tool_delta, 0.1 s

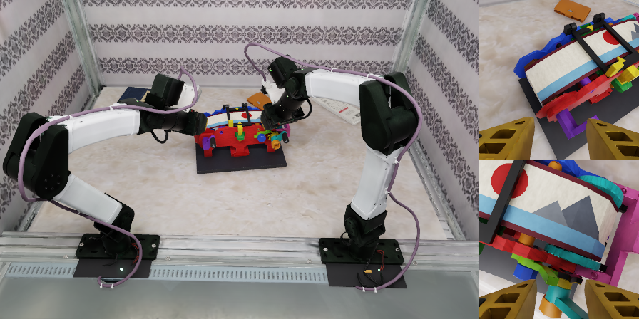R 103 682 875, -22 87 44, 89 0 45, 34. L -125 646 837, 38 61 70, 90 -7 -43, 36. Camera 820, 0 69 73, 100 0 0

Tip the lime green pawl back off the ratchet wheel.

R497499507500500500499 L500500500500500500501
